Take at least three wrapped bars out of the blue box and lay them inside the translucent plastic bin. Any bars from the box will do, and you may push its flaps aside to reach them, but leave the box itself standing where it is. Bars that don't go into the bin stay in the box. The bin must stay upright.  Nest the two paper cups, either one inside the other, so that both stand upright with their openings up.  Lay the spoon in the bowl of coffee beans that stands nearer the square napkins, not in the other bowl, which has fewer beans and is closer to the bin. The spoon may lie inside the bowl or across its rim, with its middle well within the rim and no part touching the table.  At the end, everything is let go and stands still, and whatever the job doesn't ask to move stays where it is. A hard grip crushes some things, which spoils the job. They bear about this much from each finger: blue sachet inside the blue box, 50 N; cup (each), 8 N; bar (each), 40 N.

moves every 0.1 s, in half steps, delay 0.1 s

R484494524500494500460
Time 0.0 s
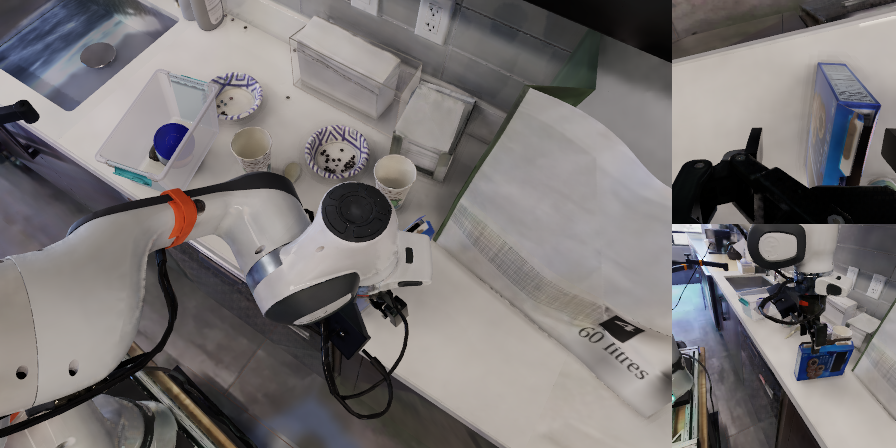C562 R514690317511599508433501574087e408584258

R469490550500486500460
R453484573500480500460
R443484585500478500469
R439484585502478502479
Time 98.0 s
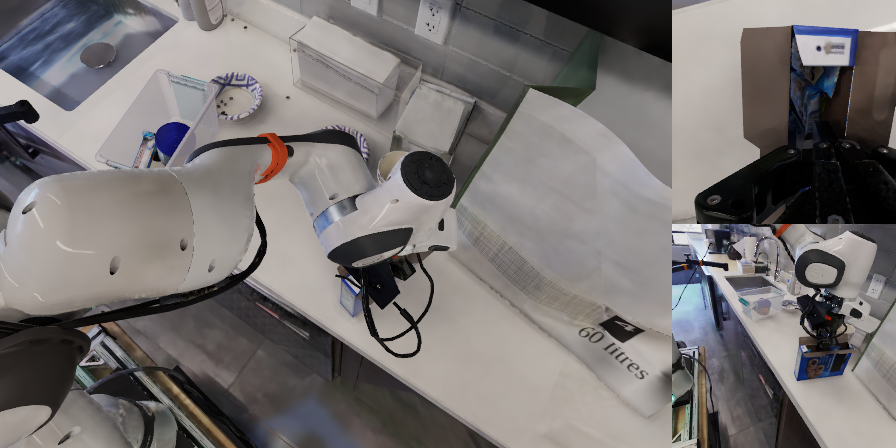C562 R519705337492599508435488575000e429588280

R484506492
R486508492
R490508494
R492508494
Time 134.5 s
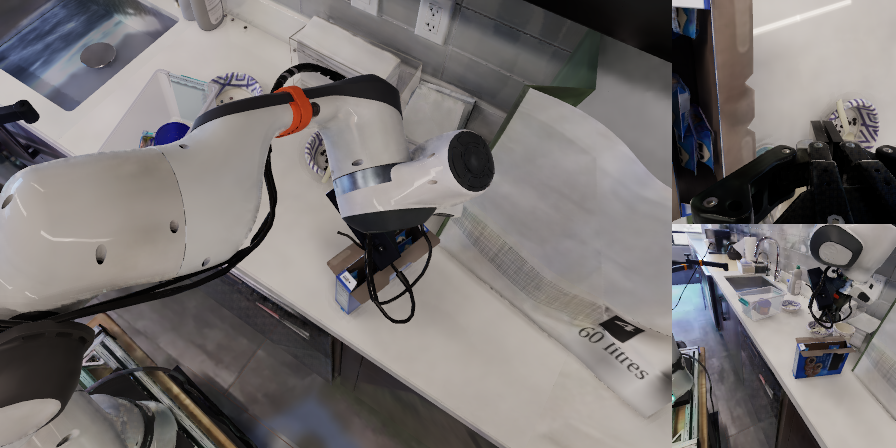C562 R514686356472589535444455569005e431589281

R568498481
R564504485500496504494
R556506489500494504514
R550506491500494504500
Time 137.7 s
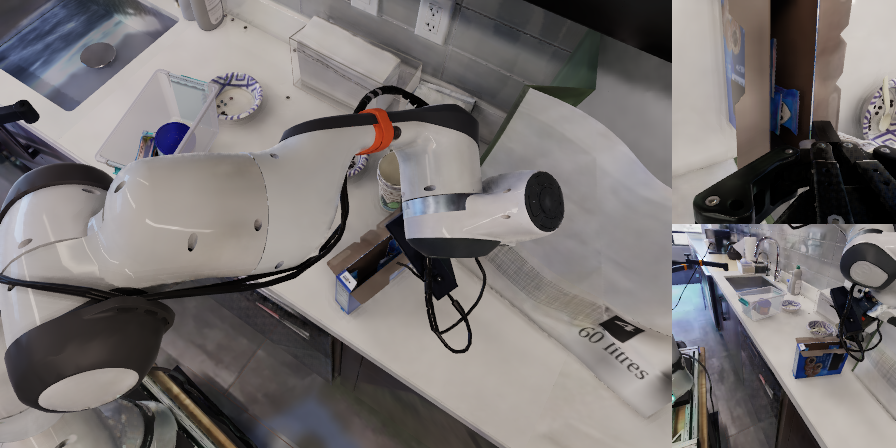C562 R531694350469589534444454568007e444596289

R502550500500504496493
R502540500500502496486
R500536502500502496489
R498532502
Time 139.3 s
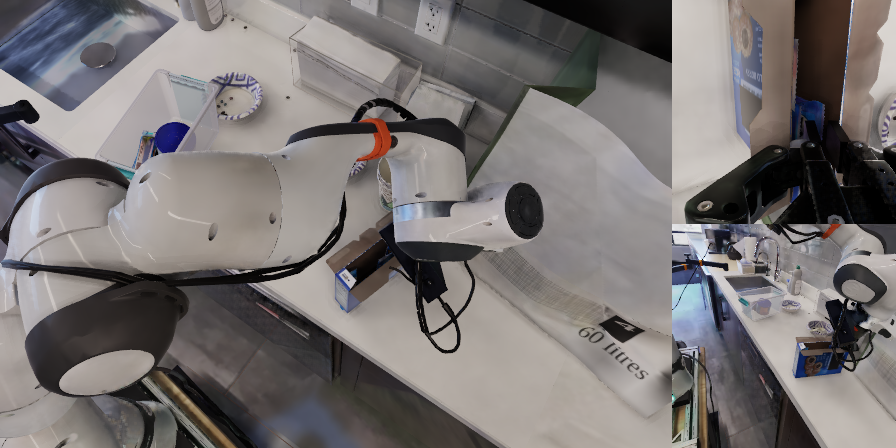C562 R531703351470589534444455569014e445598292

R492518498498502496491
R494516498
R496512498
R496508498
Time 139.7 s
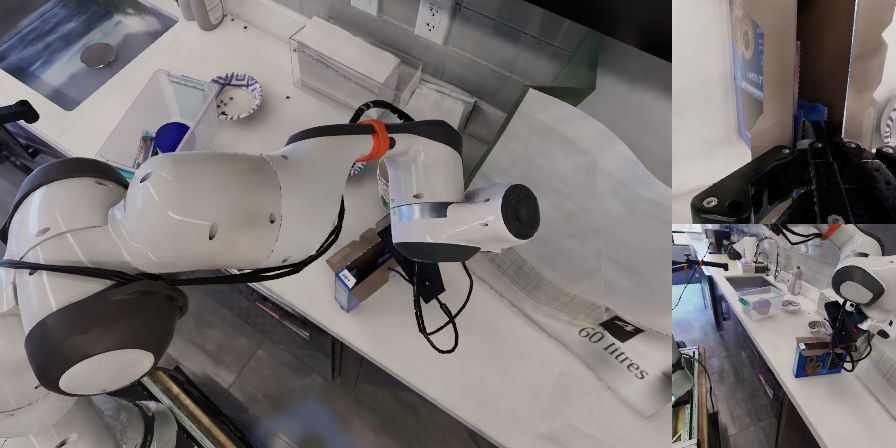C562 R530705352471590534444456570005e445598292

R496502498
R498498496
R496498494
R496498494
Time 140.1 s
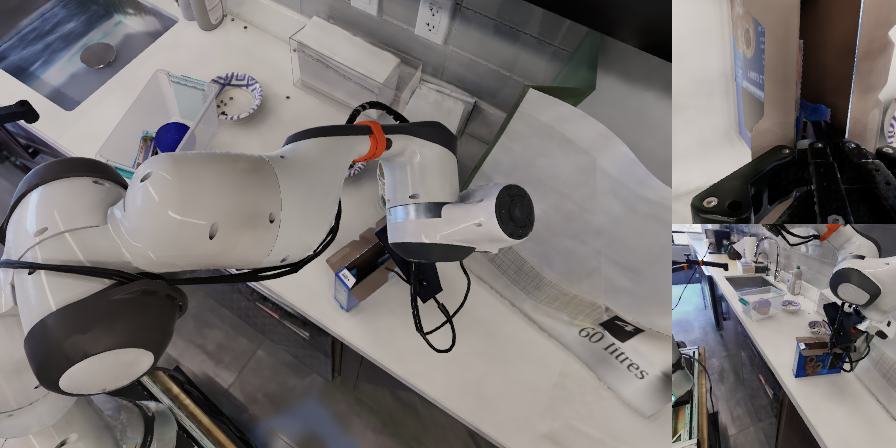C562 R530706352472590534443456570005e445598292

R496496494
R498496496
R500496496
R500496498
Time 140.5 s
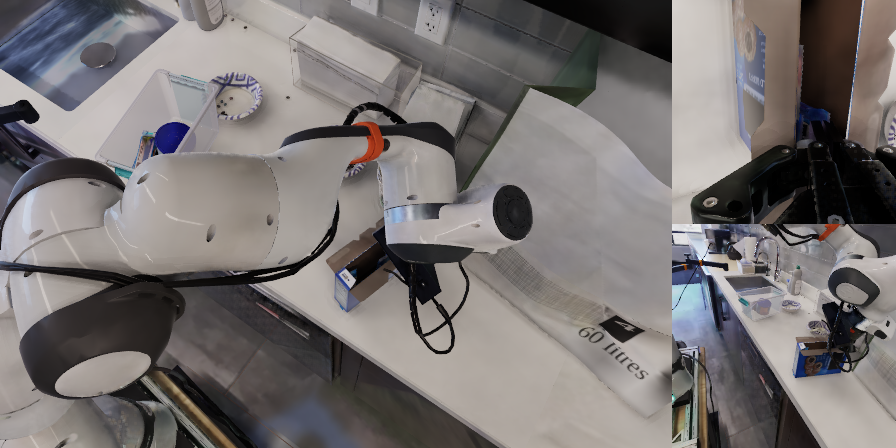C562 R530706351473590533443457570005e444597291

hold
hold
hold
hold
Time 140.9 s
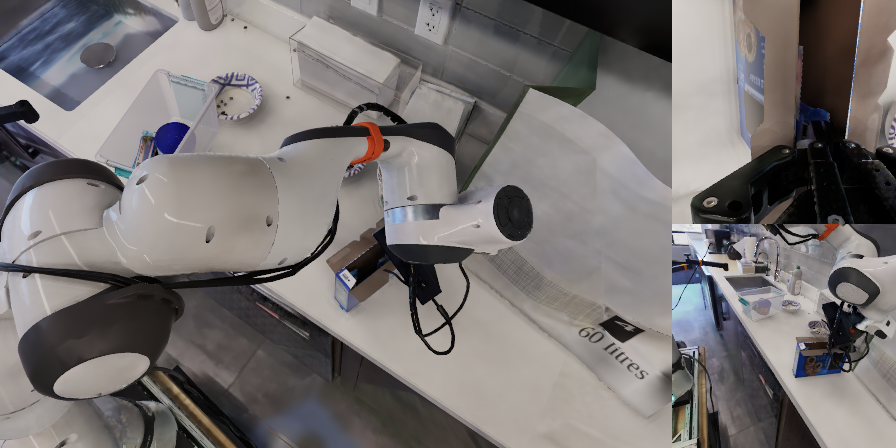C562 R530706351473590533443457570005e444597291

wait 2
R500500500496500498500
R502500500492500496500
R502500500490500492500
R504500502490500490500
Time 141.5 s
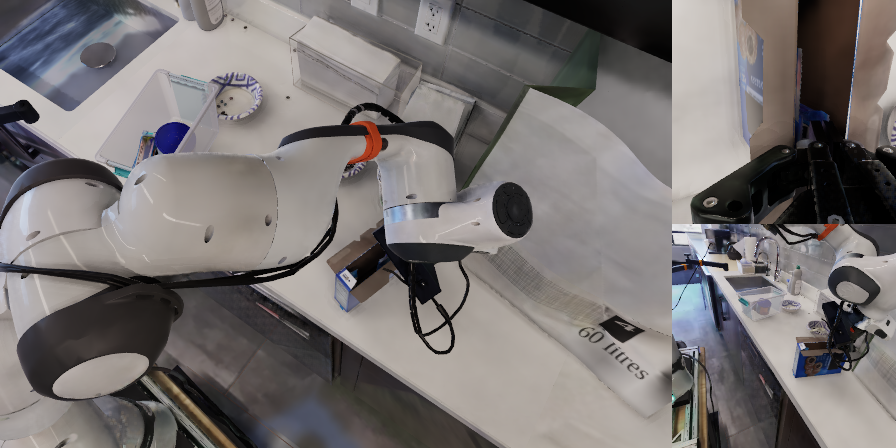C562 R529705350473591531443459571005e444597291

R504500504488500488500
R504502502488500488500
R504504502488500488500
R504504500490500488500
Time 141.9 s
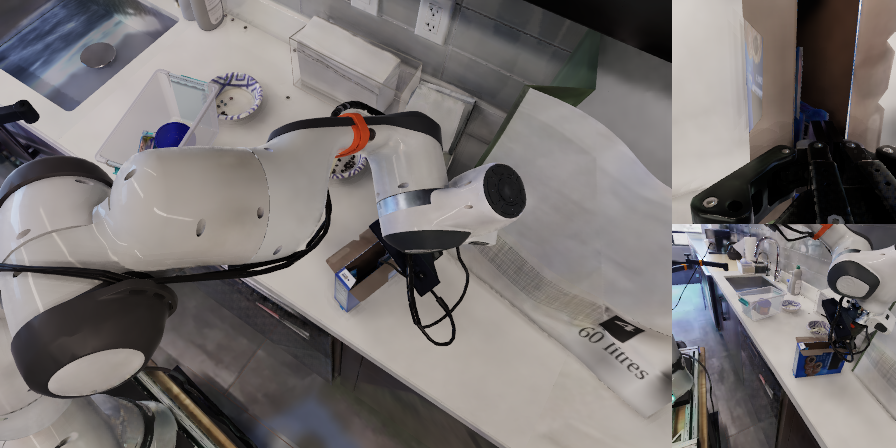C562 R530705351476594525441465573005e443596291

R504504500490502488500
R504504498490502486500
R504504498490502486500
R502504498488500486500
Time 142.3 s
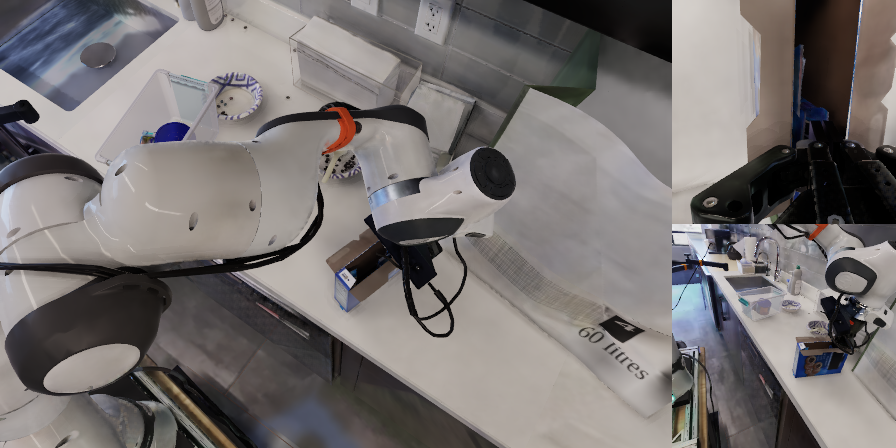C562 R530705351482596519439473575005e441596292

R502504498488500488500
R502504498488500488500
R504504498490502488500
R504504496490502488500
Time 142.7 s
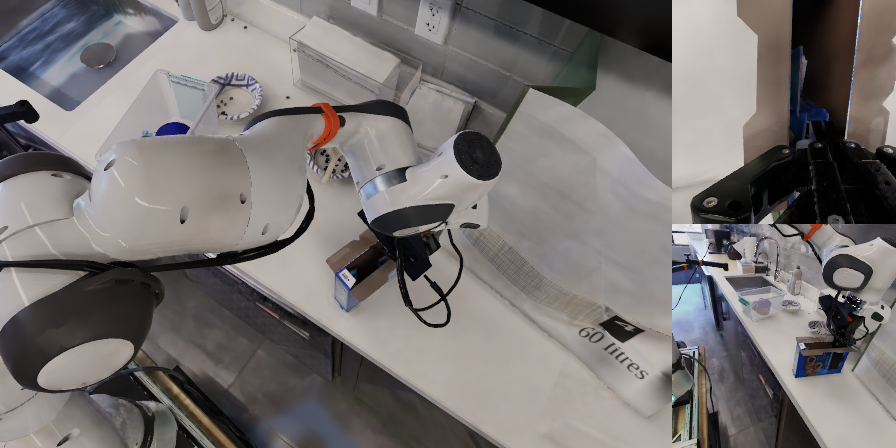C562 R530705351486598514438480576005e440595292

R504504496490502486500
R504504496490500486500
R504504498490500488500
R504502498490500488500
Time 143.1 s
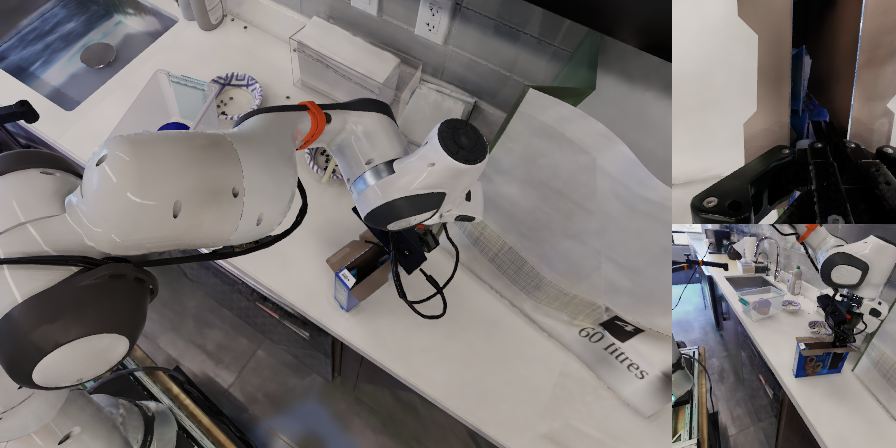C562 R530705350491599508437488577005e438595292

R504502498492500490494
R504502498496502492494
R504502498498502496495
R504502496
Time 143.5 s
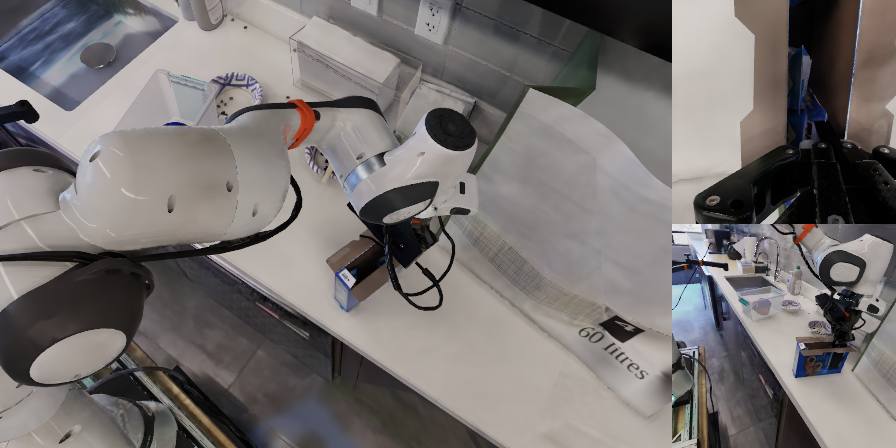C562 R530705351494600504437493577001e437594293

R506502496
R504502496
R504502498
hold
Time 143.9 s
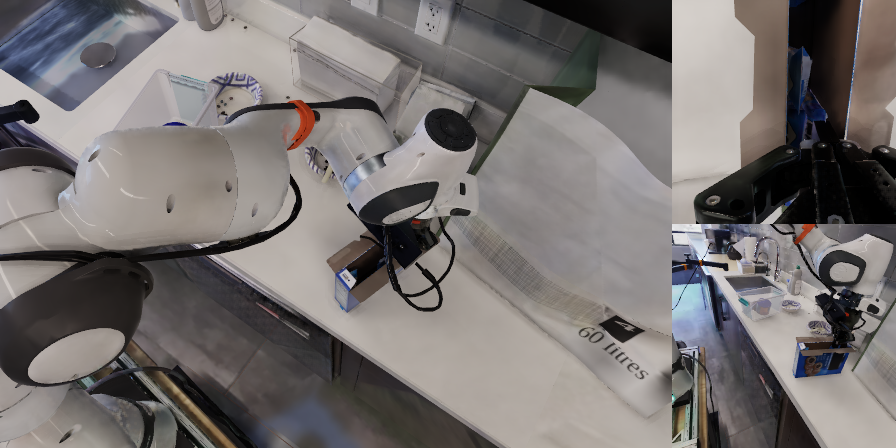C562 R530705350495600504438494578001e437594293

hold
hold
hold
hold
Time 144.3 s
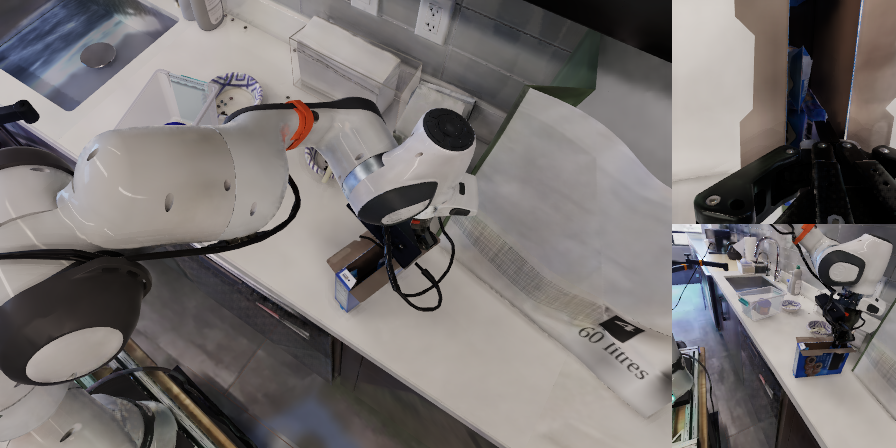C562 R531705350495600504438494578001e436594293

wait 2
R498488500
R494476500502500498498
R490436500498500494498
R486396498494500492498
R482360500492500492498
R480338498494500496498
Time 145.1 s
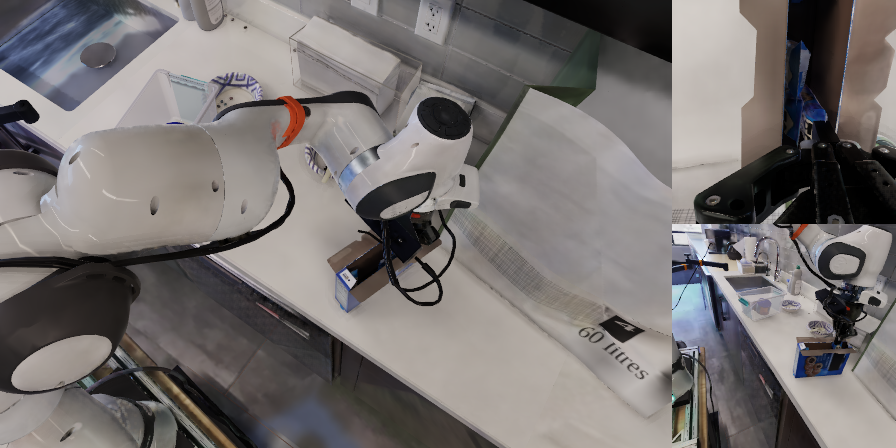C562 R531697350500600502437499578001e433592289

R482324494498500498498
R484322490502500496498
R480346492502494498498
R472372496500488500498
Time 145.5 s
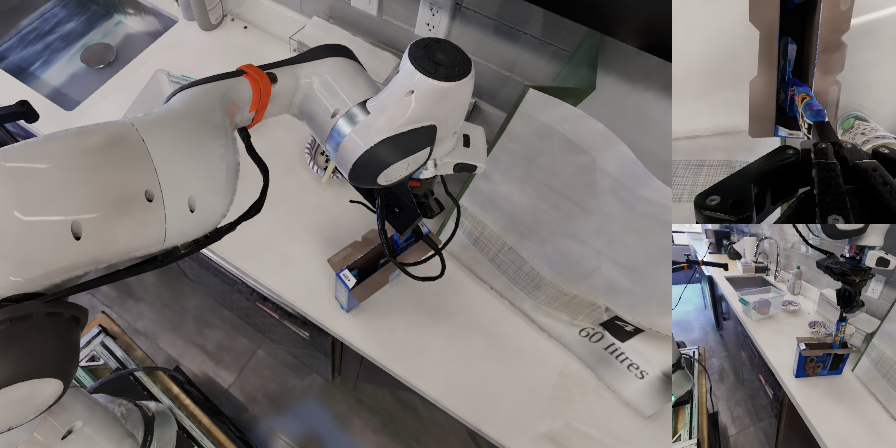C562 R529675350503600503437500578001e428588282

R458410509498478504498
R448436519494470506498
R432454531492460508498
R422458537492454510498
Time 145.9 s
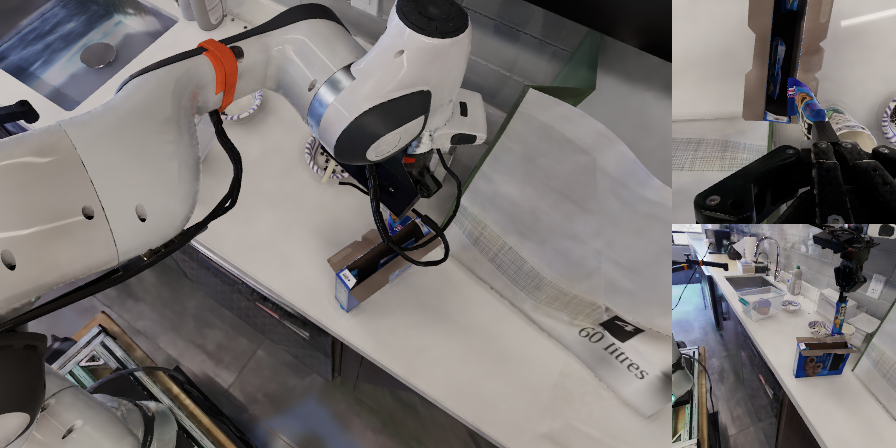C562 R524662351503600505431498572001e424586277

R436466529492462510498
R432466529494460510498
R428466529494456510498
R434470525494460508498
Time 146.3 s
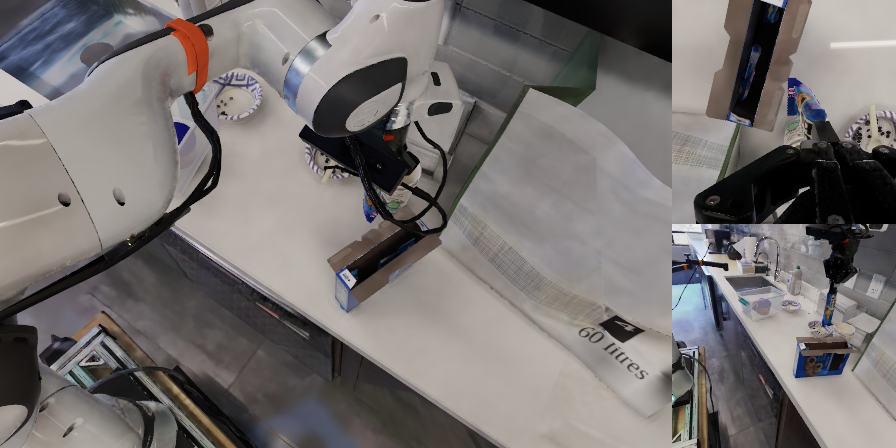C562 R512658356498600503417497556001e422586276

R426470531494456510498
R418472533494454510498
R430474527496460510498
R424476531496458510498
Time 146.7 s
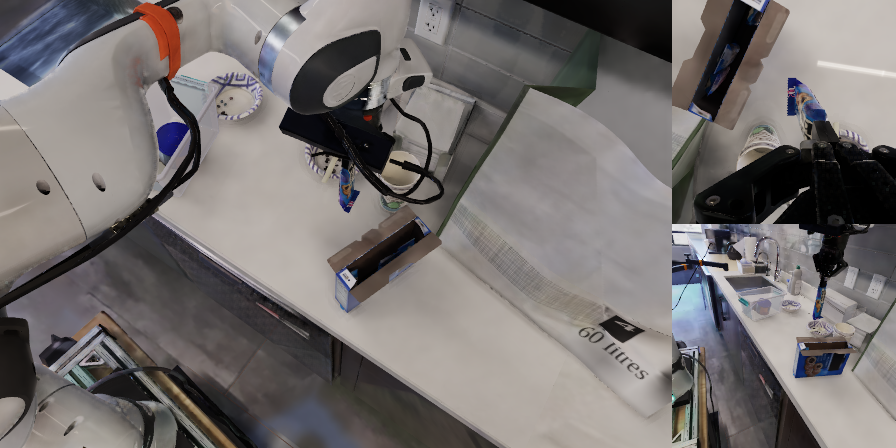C562 R503657360495600501409496542001e421586276

R420478533496454512498
R428480529496460510498
R422484533496458512498
R416486535496454512498
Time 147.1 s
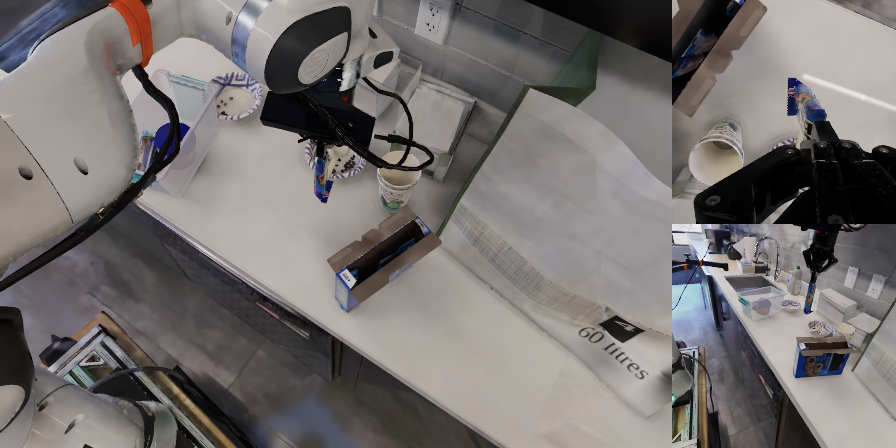C562 R493656365493600498403494524001e419585276

R426486531496460512498
R420488535496458514498
R414490537496454514498
R426490533498460514498
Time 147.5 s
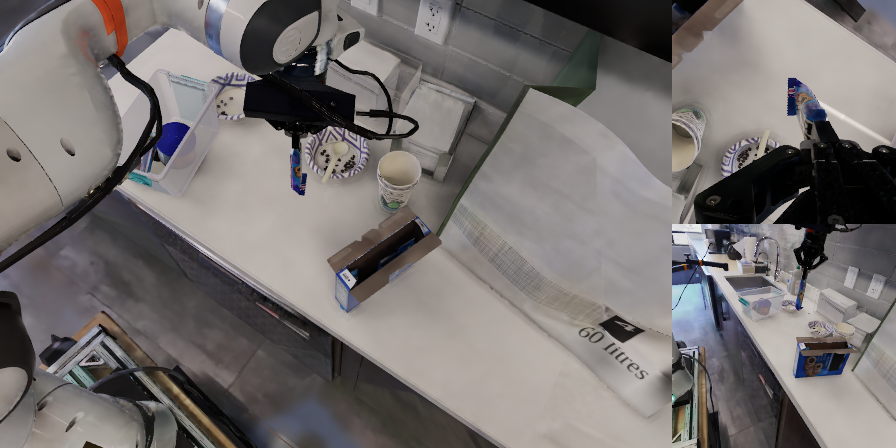C562 R483656369491599494401491505001e418585277

R422492537498458514498
R418496539496456514498
R428496533496460514498
R422500537494458514498
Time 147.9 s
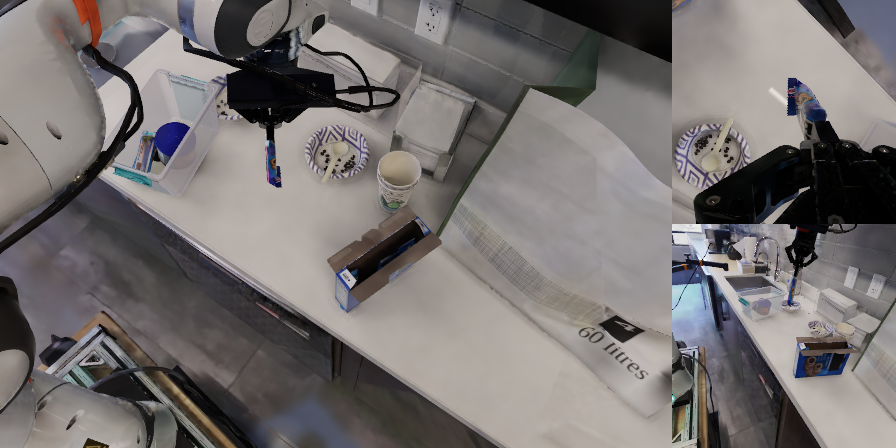C562 R472657374489599491402488486001e417585278

R418502541494456516498
R430502539496462514498
R427502543494458514498
R423502545494456516498
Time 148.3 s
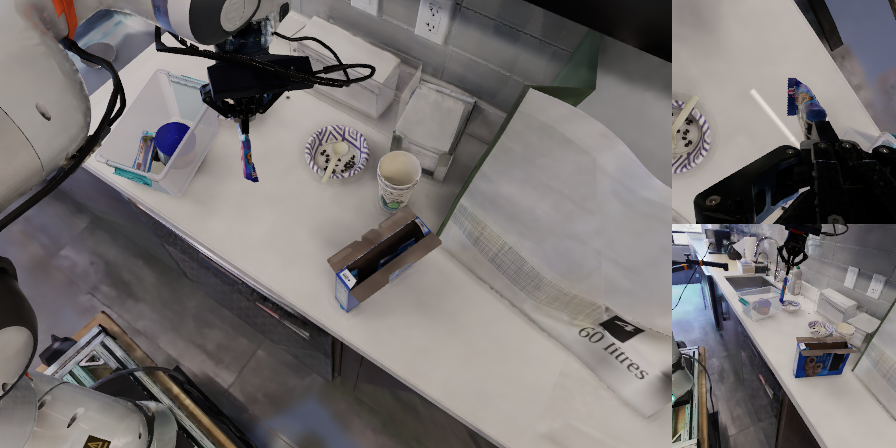C562 R461659378488598487407484468001e416586280

R432498541494460516498
R427500545494458516498
R423500547494456516498
R431498543494460514498
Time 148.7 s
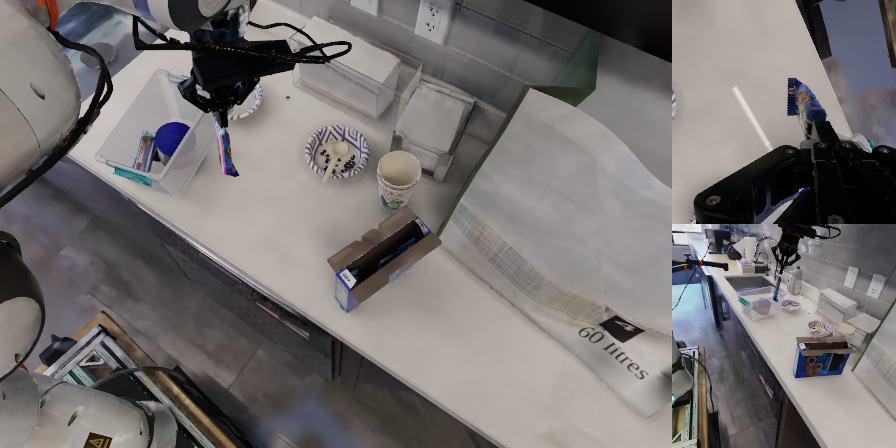C562 R451660383487598483415480451001e416586284

R425500545494458514498
R421500547494456516498
R430498541494462516498
R427498545494458516498
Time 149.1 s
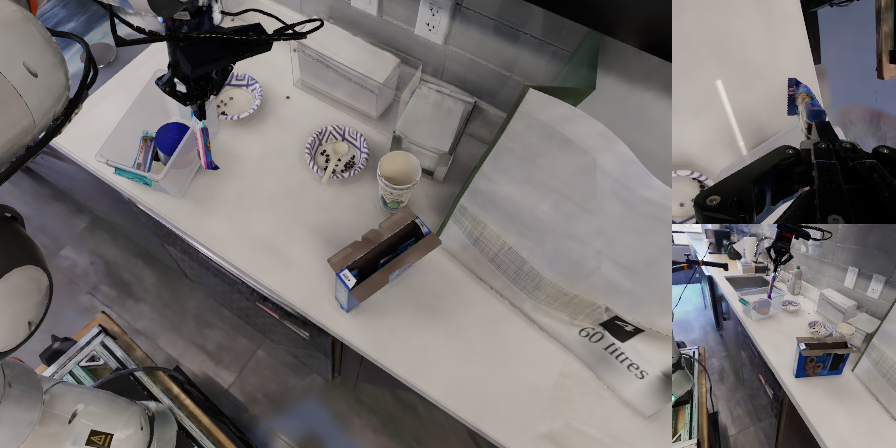C562 R441662388488597479426477436001e415587288

R423498549492456516498
R431496543494460516498
R425496547492458516498
R421496549492456516498
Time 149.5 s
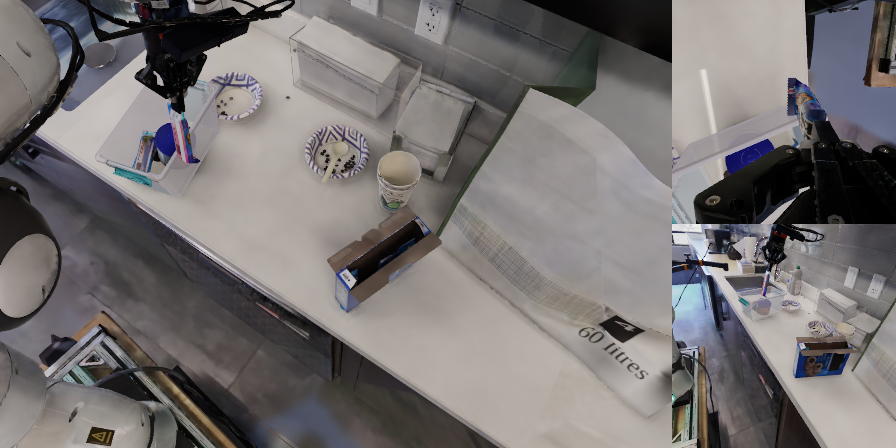C562 R429664393489596475442473423001e414589294

R431494545492462516498
R425496549492460516498
R423496551492458516498
R431494545492462514498
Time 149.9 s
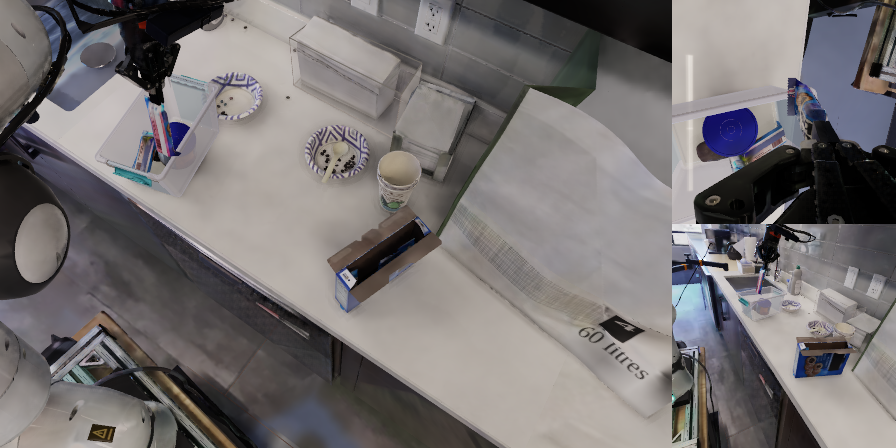C562 R420664398490595472456470415001e413591299

R427496549494472512498
R425496549494482510498
R425496549494488508498
R435496543494492508498
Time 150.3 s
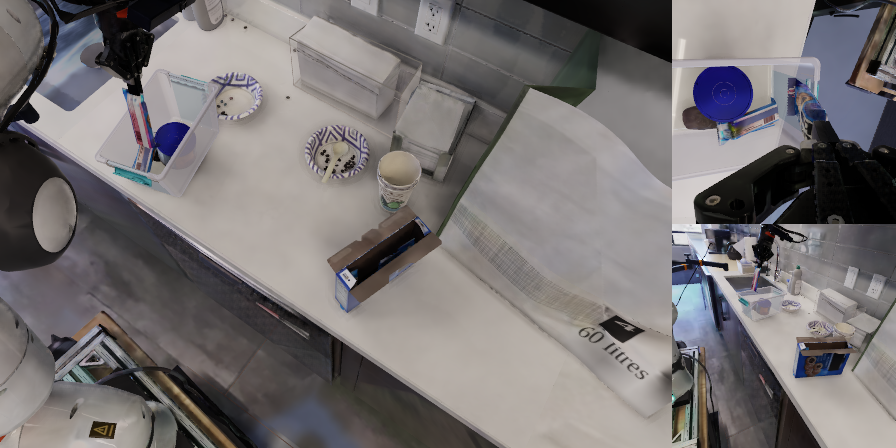C562 R409665404491595470468469410001e411595306

R442500539494496506498
R452504533494498506498
R458504529494500506498
R462504522494500506498
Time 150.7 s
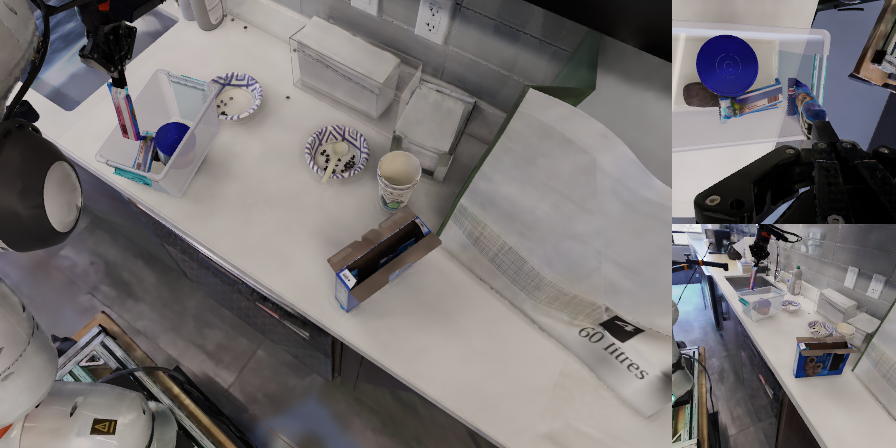C562 R401666408492595470471469410001e409598310

R468502520494500506498
R470500516494500506498
R472500514494500506498
R474500514494500506498
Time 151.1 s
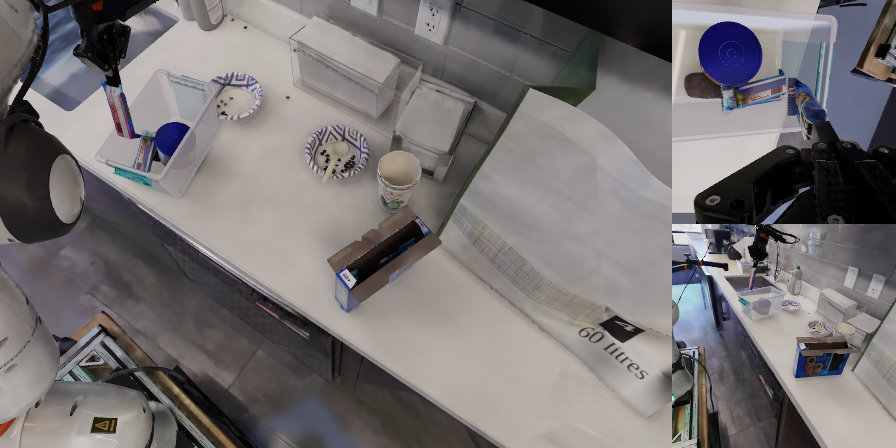C562 R398668411492595470471469410001e409599313

R474500514494502506498
R476498512494502506498
R480496510494500506498
R484494506494500506498
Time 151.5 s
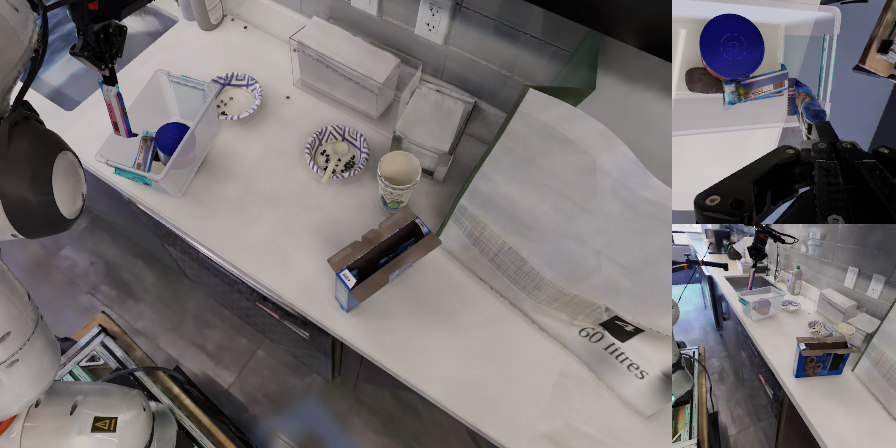C562 R396669412492595470471469410001e408600314

R488492504494500506498
R490492502494500506498
R490492502494500506498
R490494504496500506498
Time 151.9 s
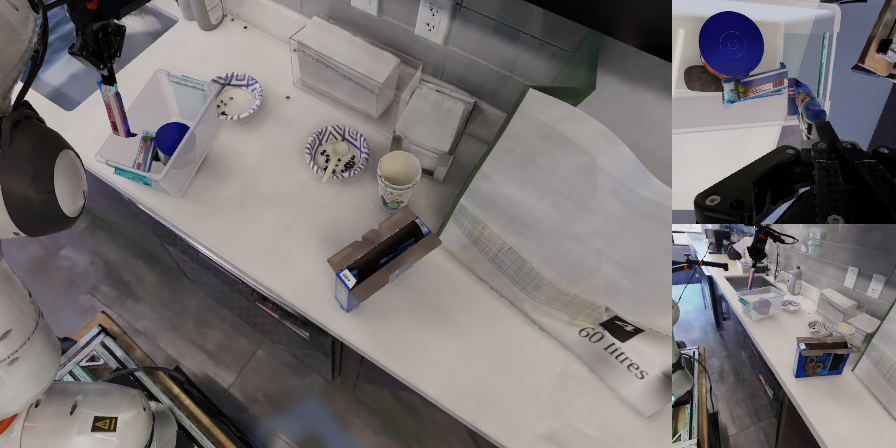C562 R395669412492595469471468410001e408601315

R492494506498502506498
R496494506
R500494504
R502496500
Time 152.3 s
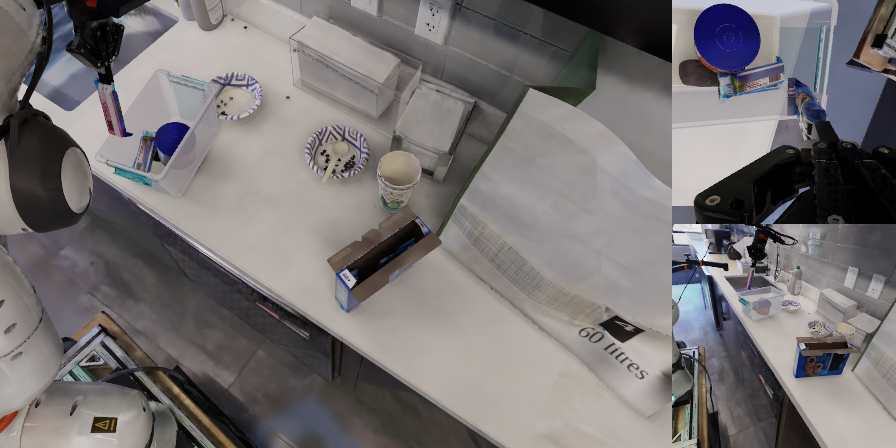C562 R394668413489594467471466411001e408602317

hold
hold
R498500496
hold
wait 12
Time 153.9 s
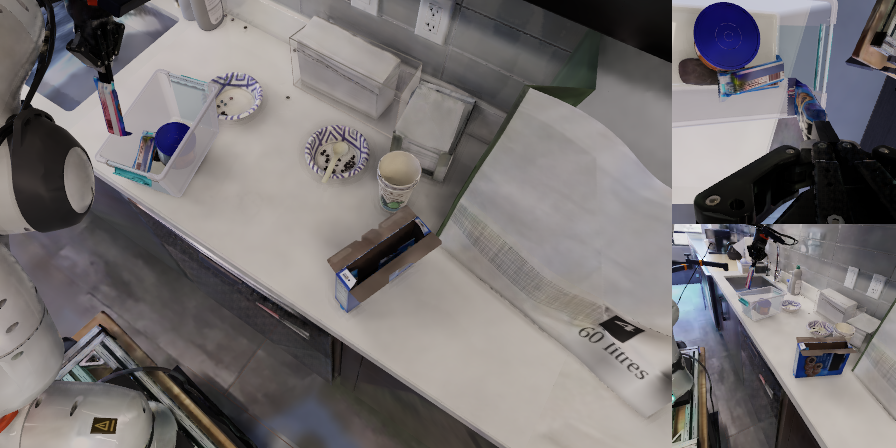C562 R394668413489594467471465411001e408603317

hold
hold
hold
R500502504
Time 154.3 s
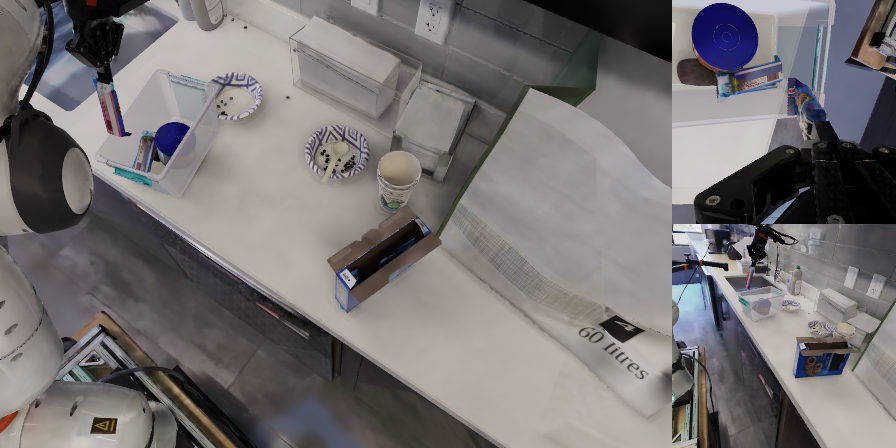C562 R394668412489594467471465411001e408602317

R500504504
R502532508494500502498
R502562510486500504498
R502564512486500504498
R500582516482500506498
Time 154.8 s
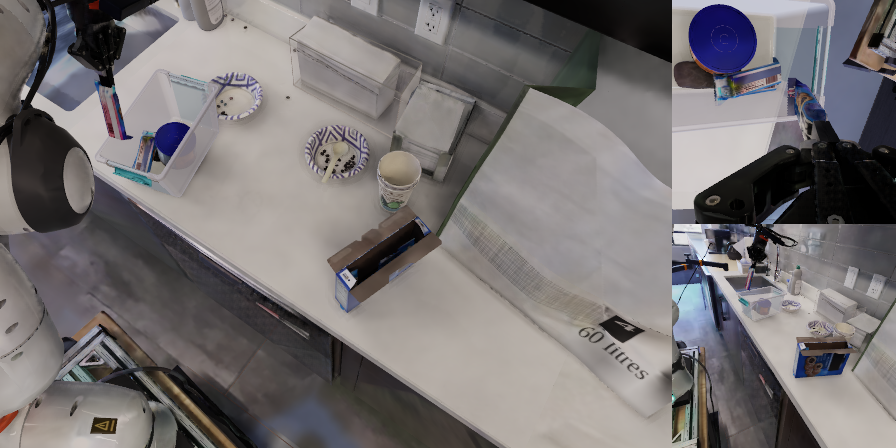C562 R394671412489593465471463412001e409603318

R498590520480500508498
R498570522484500508498
R500566524484498510498
R500558522486498510498
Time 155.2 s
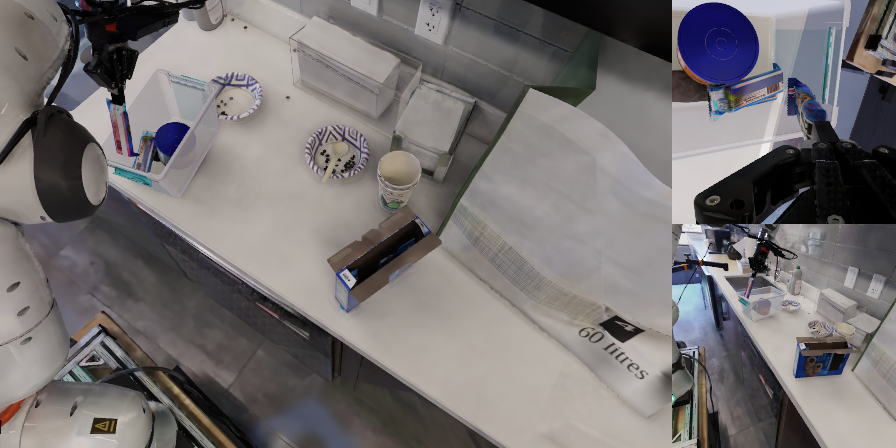C562 R394683412487590458471456415001e409608324

R500550518486498508498
R500546516488498508498
R498538514490496508498
R498532514490496508498
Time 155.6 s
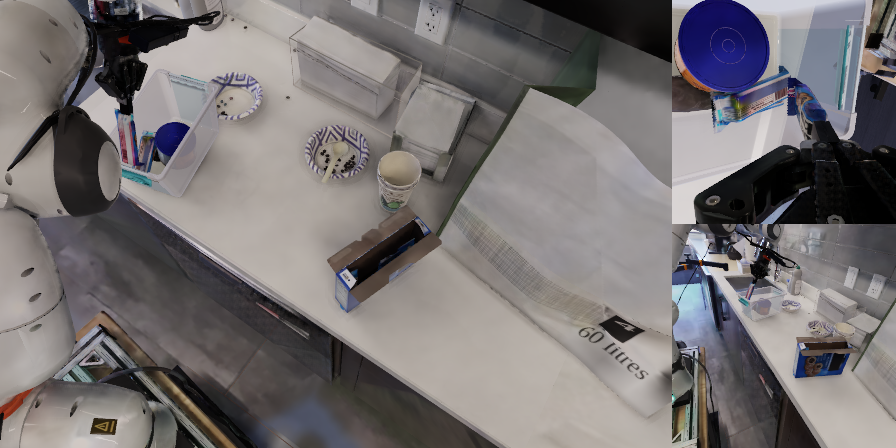C562 R394692413486587453471451418001e410614328

R498524512492496508498
R498520512492496508498
R498514510494496508498
R498514510496496508498
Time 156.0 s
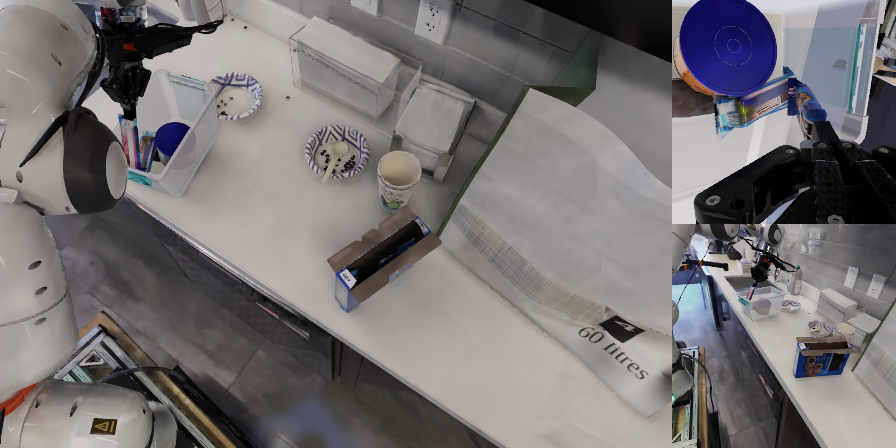C562 R394696413485586451471449419001e410617331

R500514510496496506498
R500516510496496506498
R500514510498496506498
R500512510498496506514
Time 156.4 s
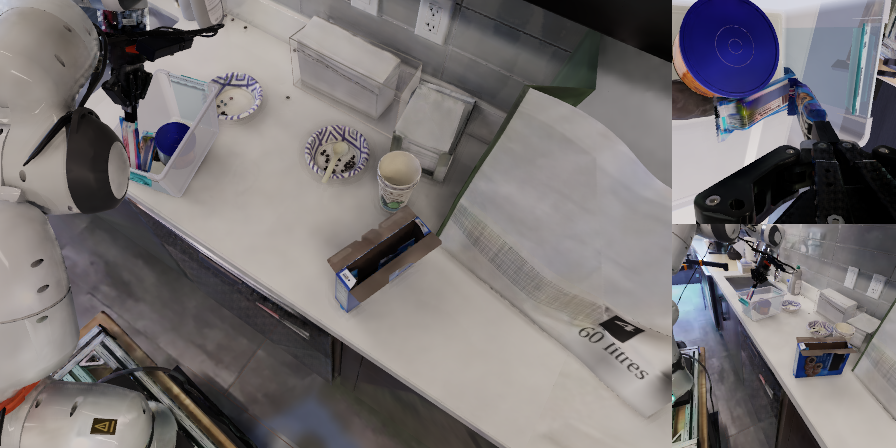C562 R394698413485585450471448420001e410618331

R500508512498496506513
R500506512500496506512
R500506512500496506500
R500506512500496506500
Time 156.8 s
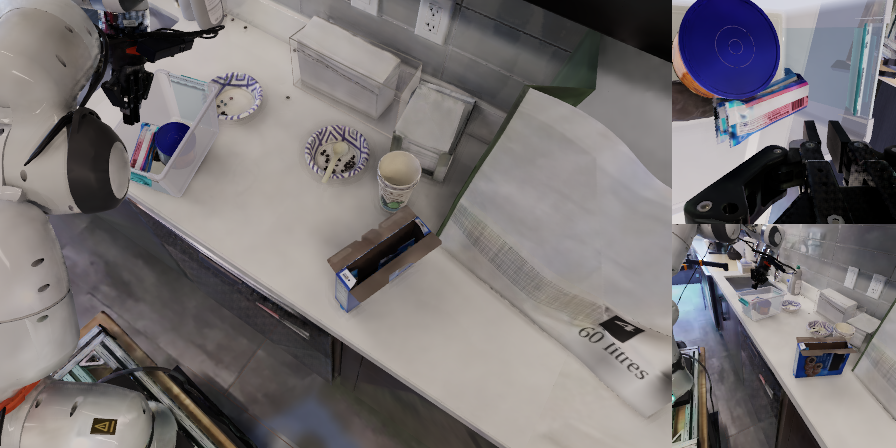C562 R394698413485585450471448420014e410618332

R498504512498498506500
R498504510
R498500504
hold
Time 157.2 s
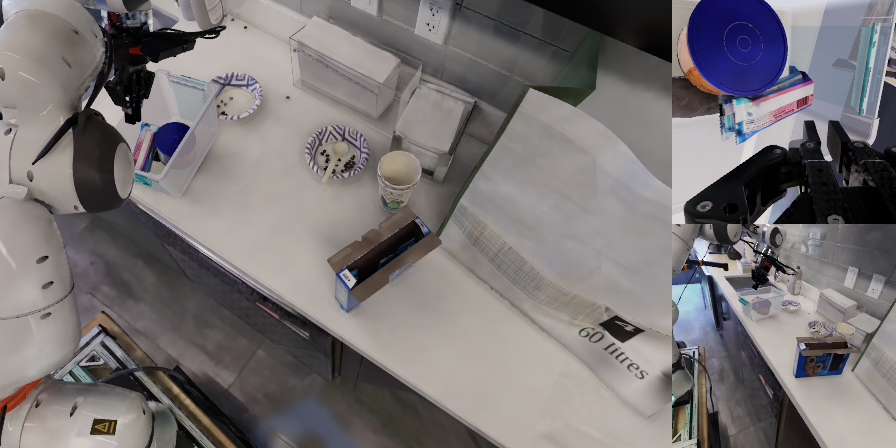C562 R394699415483585450473447419014e410620333

R498496498
R498494498
R498496496
hold
